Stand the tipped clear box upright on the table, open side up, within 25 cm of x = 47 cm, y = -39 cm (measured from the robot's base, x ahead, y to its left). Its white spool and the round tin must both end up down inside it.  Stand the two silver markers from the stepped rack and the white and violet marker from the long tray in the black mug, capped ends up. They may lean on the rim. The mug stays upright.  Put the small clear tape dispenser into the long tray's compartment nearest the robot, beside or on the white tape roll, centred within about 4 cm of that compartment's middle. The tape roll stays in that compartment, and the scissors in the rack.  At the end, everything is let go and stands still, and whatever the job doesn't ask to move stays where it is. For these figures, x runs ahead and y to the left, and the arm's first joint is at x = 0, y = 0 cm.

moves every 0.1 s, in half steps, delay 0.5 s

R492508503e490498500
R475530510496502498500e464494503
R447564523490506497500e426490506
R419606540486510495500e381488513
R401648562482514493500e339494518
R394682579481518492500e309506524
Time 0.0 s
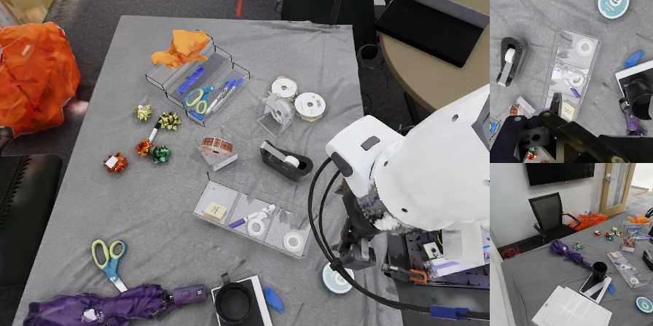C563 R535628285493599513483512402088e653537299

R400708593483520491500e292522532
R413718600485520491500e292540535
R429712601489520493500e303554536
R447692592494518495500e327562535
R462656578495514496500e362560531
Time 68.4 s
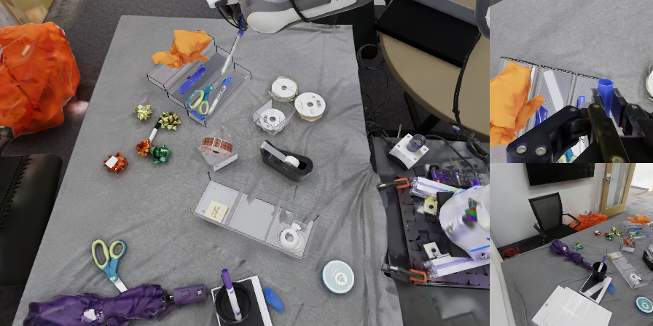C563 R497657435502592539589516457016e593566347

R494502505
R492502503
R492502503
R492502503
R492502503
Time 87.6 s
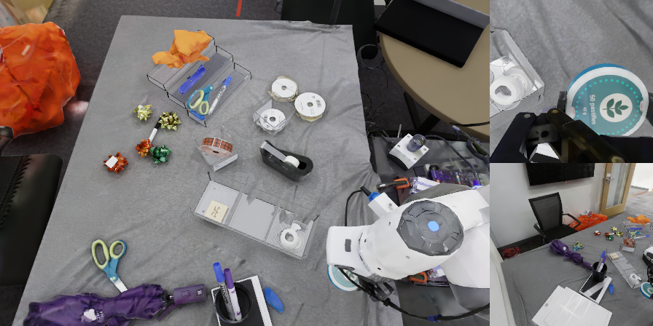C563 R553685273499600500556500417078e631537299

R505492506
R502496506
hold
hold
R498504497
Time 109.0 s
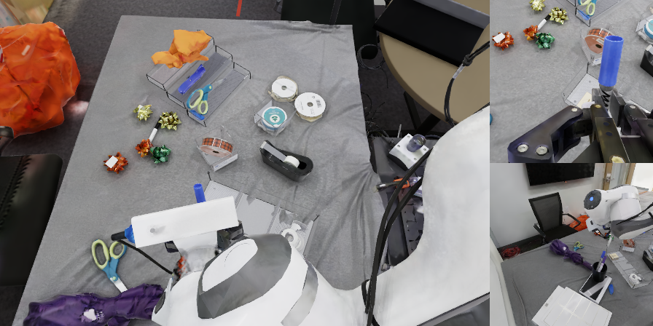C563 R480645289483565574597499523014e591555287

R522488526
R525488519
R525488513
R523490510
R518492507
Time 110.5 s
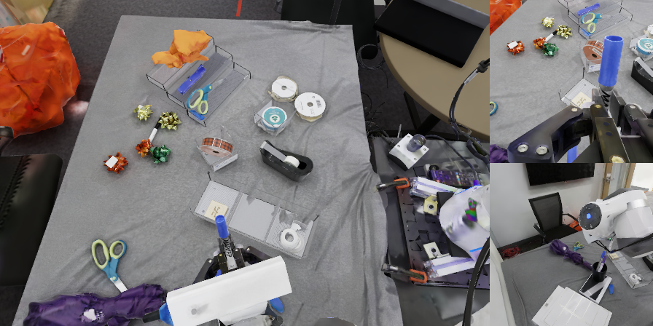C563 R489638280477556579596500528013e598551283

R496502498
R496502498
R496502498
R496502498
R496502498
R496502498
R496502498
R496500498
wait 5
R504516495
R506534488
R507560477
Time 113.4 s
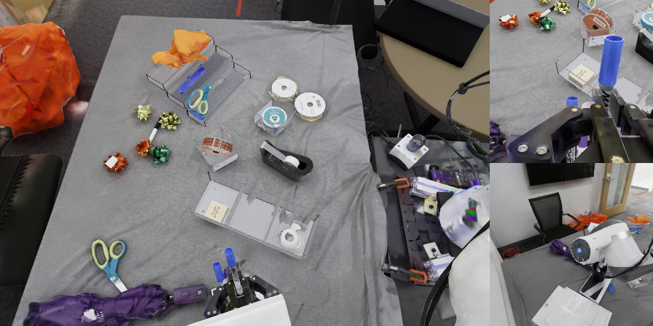C563 R492663271478556580596499528013e589561276

R498536478
R498532481
R498522484
R496512488
R495506491497498502519
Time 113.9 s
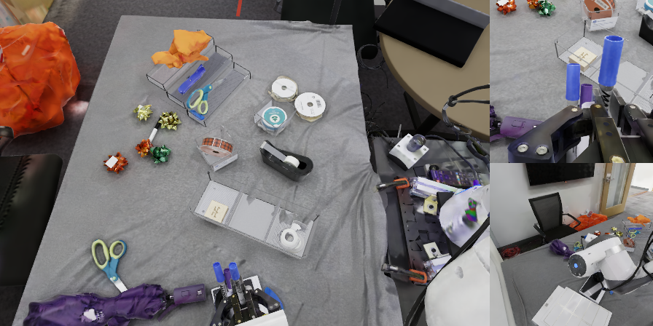C563 R493674267478556580596498528013e586566272

R497502492497498502519
R498500494497498502518
R499502496498500501510
hold
hold
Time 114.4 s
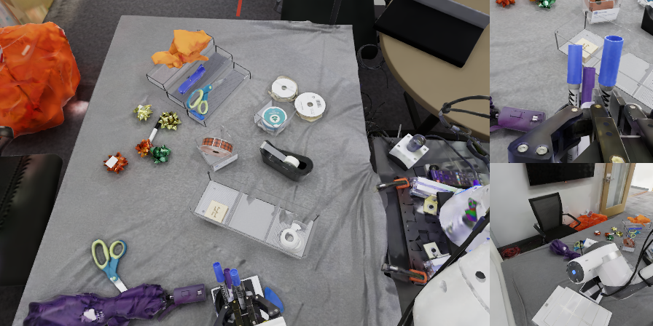C563 R493678265478556580596499527013e584569271

R505490484
R510478470
R514462456
R521446448
R529416442
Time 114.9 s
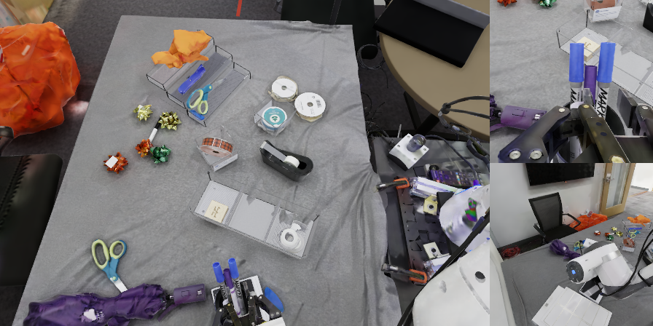C563 R493678264477557579596499528032e584569270

R533392439
R530370451
R527358464499502493500
R524378482499502493500
R522402496499502493500
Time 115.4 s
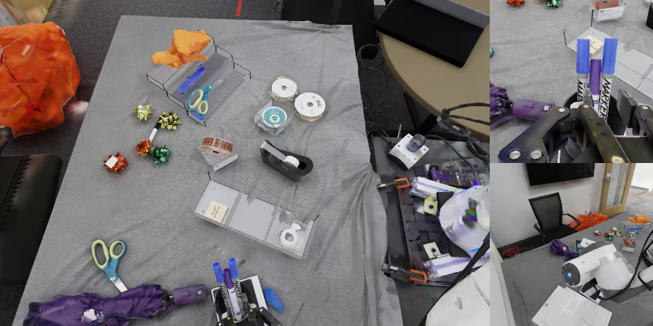C563 R493673256475556579596502529032e586568269

R521442504501502492500
R521472507500502490500
R519490508501502489500
R518496507503502490500
R518496507501502492500
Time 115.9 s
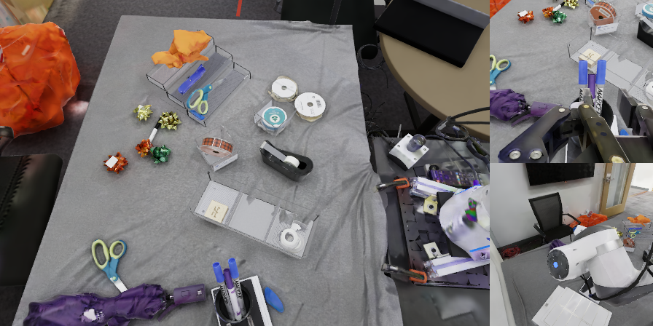C563 R495650247474556579596504529032e592563268

R518496507501502492500
R515496503499502493500
R510496503
R506494501
R501494502
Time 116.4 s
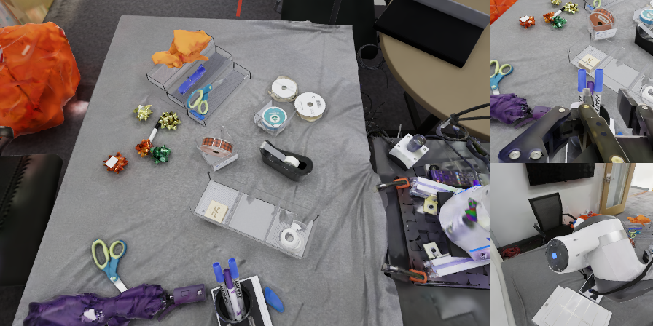C563 R496647248475556579596503529032e593561269

hold
hold
hold
hold
hold
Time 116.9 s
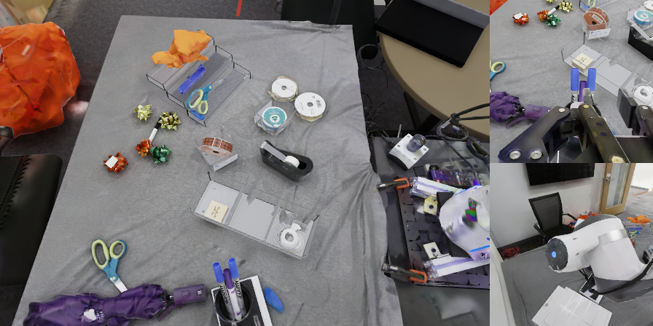C563 R498647248477557579596500528032e593561269

hold
hold
hold
hold
hold
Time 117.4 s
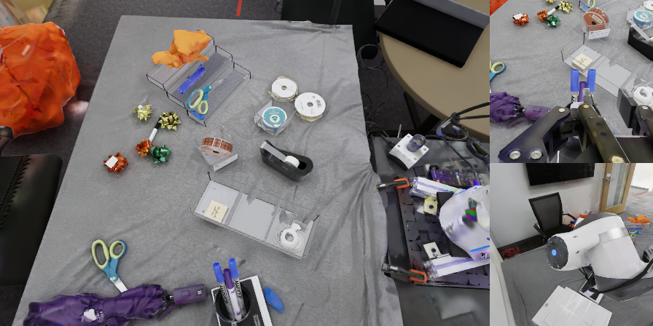C563 R497646248477557579596500528032e594561269

hold
hold
hold
hold
hold
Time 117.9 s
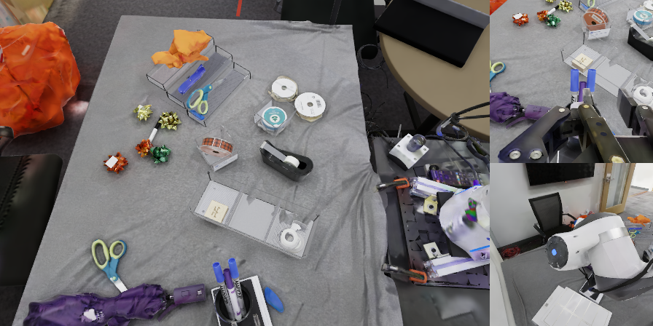C563 R497646248477557579596500528032e593561269

hold
hold
hold
hold
hold
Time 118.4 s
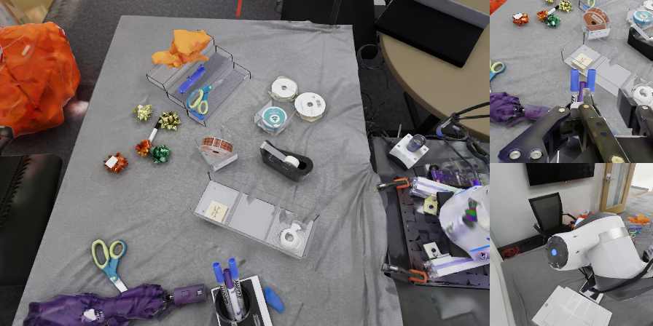C563 R497646248477557579596500528032e593561269

done
